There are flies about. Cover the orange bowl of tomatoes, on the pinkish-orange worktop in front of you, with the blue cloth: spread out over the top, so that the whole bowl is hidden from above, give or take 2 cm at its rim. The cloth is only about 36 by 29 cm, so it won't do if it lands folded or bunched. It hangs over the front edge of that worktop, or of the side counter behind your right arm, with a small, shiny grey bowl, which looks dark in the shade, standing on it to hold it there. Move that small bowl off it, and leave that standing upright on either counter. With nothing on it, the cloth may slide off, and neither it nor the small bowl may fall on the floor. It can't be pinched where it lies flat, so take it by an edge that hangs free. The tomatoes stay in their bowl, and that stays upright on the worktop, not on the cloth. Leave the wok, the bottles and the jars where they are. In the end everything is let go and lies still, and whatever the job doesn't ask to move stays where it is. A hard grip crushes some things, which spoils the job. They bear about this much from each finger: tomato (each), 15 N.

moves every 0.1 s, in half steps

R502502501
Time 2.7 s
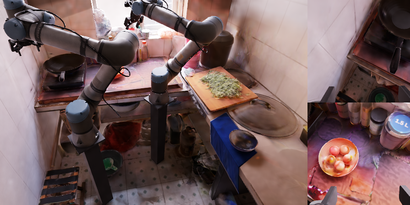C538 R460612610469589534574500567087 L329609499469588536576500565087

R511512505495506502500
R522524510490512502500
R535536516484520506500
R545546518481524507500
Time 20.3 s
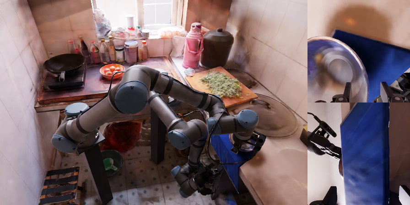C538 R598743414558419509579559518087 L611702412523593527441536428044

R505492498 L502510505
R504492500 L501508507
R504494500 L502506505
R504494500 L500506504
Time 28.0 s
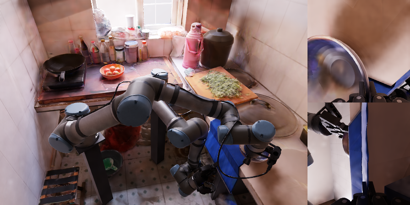C538 R595738413557418509580558517003 L618700393522594527441535428008

R499506502 L508502467
R499506502 L508502468
R500506500 L510502467
R500506500 L510500467
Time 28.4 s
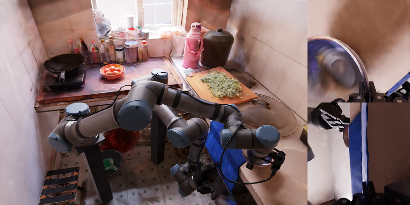C538 R595738413557418509580558517003 L619701387522594527441535428008

R499506502 L508502467
R499506502 L508502468
R499506502 L508502467
R499506502 L510500467
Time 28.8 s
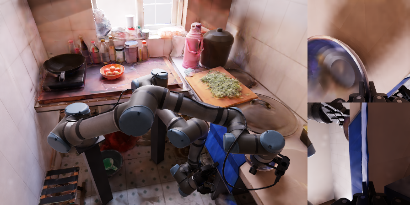C538 R595738413557418509580558517003 L621701382522594527441535428008

R499506502 L508502467
R500506500 L507508470
R500506500 L507512470
R499506502 L507516475
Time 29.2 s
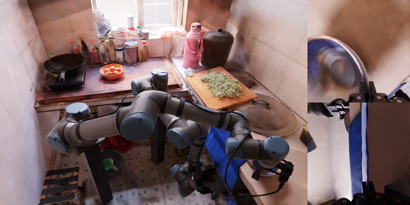C538 R595738413557418509580558517003 L622703377522594527441535428008

R499506502 L506518476
R499506502 L504518486
R499506502 L500520491
R499506502 L498512495500500500528
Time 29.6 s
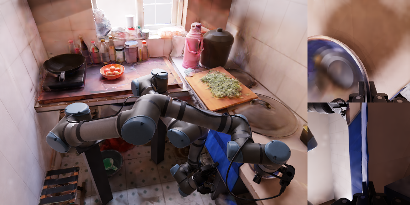C538 R595738413557418509580558517003 L623705375523593527441536428009

R499506502 L497508497500500500527
R500506500 L495506496502500501527
R500506500 L499500497500500500516
R499506502 L500498496
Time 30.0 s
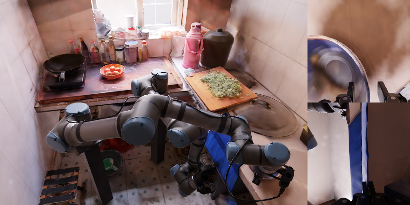C538 R595738413557418509580558517003 L623707374523593528441536428036

R499506502 L500496496
R499504502 L490460487
R499504502 L480426476
R499506502 L462404448500502500510
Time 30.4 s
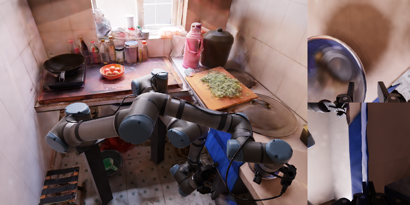C538 R595738413557418509580558518003 L620699371523593527441535428036

R500506500 L451410428500504500510
R500504500 L443416413500506500520
R500504500 L440422409500506500510
R500504500 L440422409500504500520
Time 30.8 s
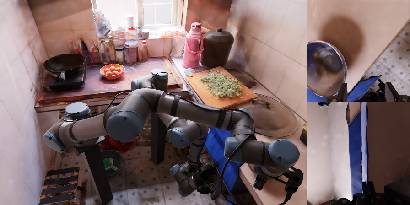C538 R595738413557418509580558517003 L610684356523593527438535430056

R500504500 L438424409500504500510
R500504500 L440422409500506500521
R500504500 L441420408501506498512
R500504500 L441420408501506498520
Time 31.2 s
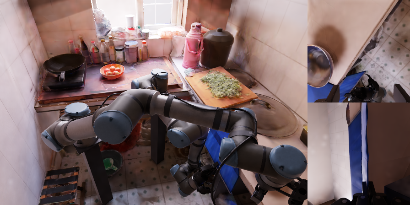C538 R595738413557418509580558518003 L599671340524593526436536432077

R500504500 L441420408500504500511
R500504500 L462448443498504499510
R500504500 L485478476
R499504502
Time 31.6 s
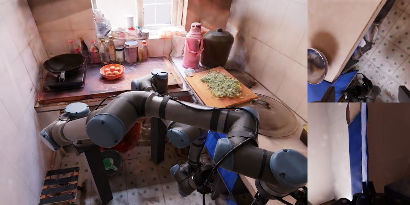C538 R595738413557418509580558518003 L593663330525593526435536433087

R499504502 L500496500
R500504500
R500504500
R500504500
R500504500
R477478496497502516497
R456454491492504532497
R443424490490506542497
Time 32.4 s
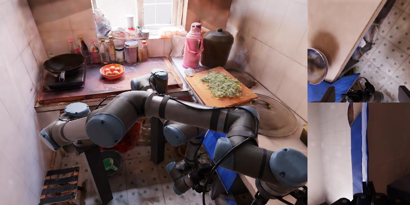C538 R591733412567427510572568515003 L593662330525593525435536433087

R450416489489506539497
R460406491493506534497
R468402492493508530497
R478396495497510527497
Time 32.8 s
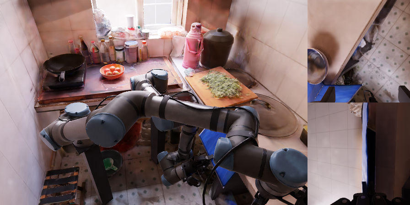C538 R584717411582444510556582509003 L593662330525593525435536433087

R483390494495510526497
R489384495497510525497
R493380497496510523497
R496376498497510521497
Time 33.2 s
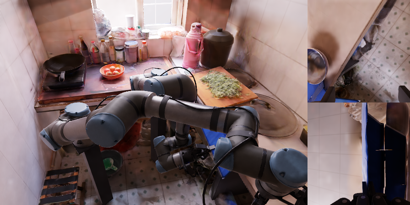C538 R582696410590457505543590504003 L593662330525593525435536433087

R496374498498510519497
R500372500498508519497
R502374501497508516497
R508374501497508516497
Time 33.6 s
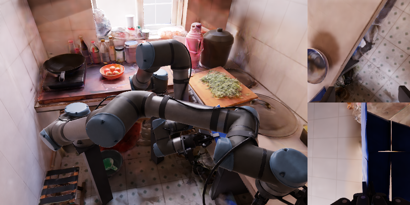C538 R582673410595468500532595501003 L593662330525593525435536433087

R513374501500508515497
R520374505500506515497
R524374504500504515497
R528376506497502516497
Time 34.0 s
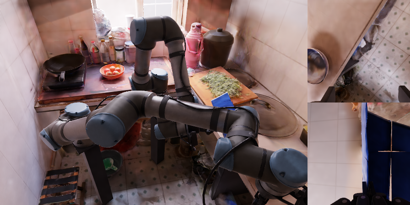C538 R586650411598478496522598501003 L593662330525593525435536433087

R532376506499502517497
R536378507499500517497
R538376508500500515497
R524422504498500510497
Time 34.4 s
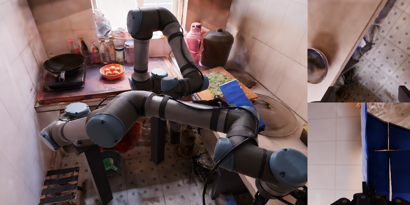C538 R592629412599488496512599500003 L593662330525593525435536433087

R510466502
hold
hold
hold
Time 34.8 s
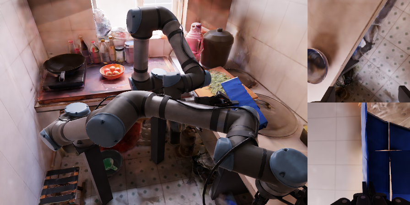C538 R592627412599489496511599500003 L593662330525593525435536433087

hold
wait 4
R509496515500496500497
R533486559500488500497
R564470625499476502497
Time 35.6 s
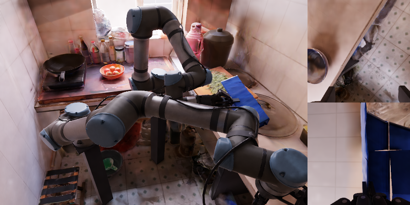C538 R596625418599489500511599500003 L593662330525593525435536433087

R584456693501464503497
R584450748498454504497
R565452790498446504497
R532458815497440503497
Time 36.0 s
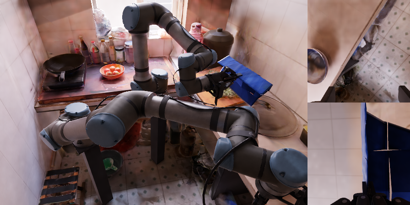C538 R610616464595492530508600502003 L593662330525593525435536433087

R509476706499460502497
R482482707499460502497
R453490727498454504497
R415490793497438503497
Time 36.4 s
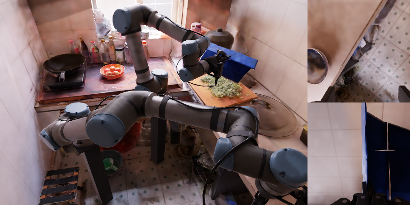C538 R605613507582494557506600503003 L593662330525593525435536433087

R391504749495440502497
R382512706497446501497
R386518657497456501497
R405516609497466501497
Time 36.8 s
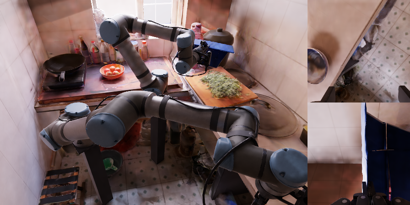C538 R585615543560496580504600503003 L593662330525593525435536433087

R439512563497480501497
R472506527500490500497
R492504507
hold
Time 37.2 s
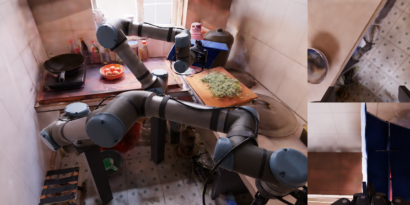C538 R579615549554496584504600502003 L593662330525593525435536433087

hold
hold
hold
hold
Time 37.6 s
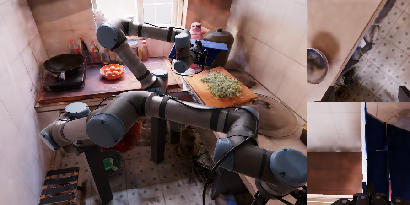C538 R579616549554496584504600502003 L593662330525593525435536433087

R498500505500498500497
R494500519500492500497
R485502539500482500497
R475504561502472501497
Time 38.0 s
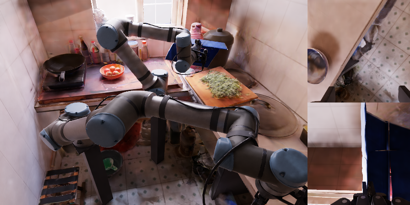C538 R578616553549496587504600503003 L593662330525593525435536433087

R461504577502464501497
R448504591501458503497
R433504599501452503497
R418506604501446503497
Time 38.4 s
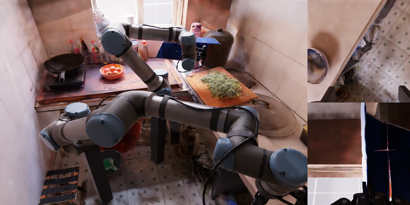C538 R568617570523495597501600504003 L593662330525593525435536433087

R404508602504440502497
R389508595502438501497
R376508585501436503497
R366506574501436503497
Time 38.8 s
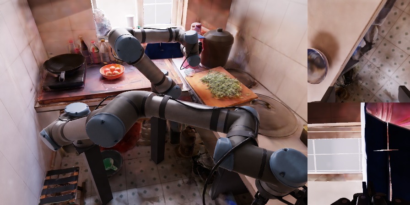C538 R547618587484494598498600505003 L593662330525593525435536433087

R362508559500434504497
R360508544501436503497
R362508528499438502497
R368508515499442502497
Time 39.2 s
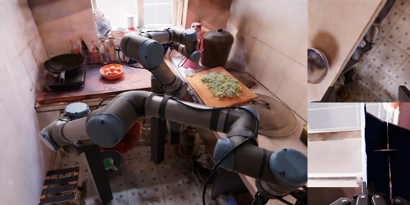C538 R522619594446494584494600504003 L593662330525593525435536433087

R380506503499446502497
R392506496499452502497
R406506489499458502497
R425504486499466502497
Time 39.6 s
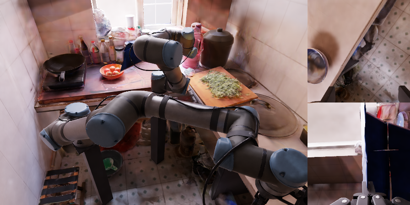C538 R503620594424493565492600501003 L593662330525593525435536433087

R445504486500476500497
R467502492500486500497
R485502495500494500497
hold
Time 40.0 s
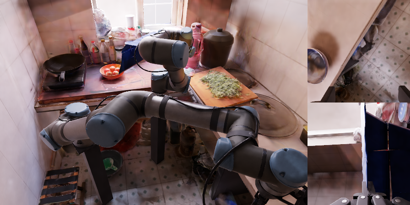C538 R497621592419493558492600501003 L593662330525593525435536433087

hold
hold
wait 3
R498498505
R491494520500496500497
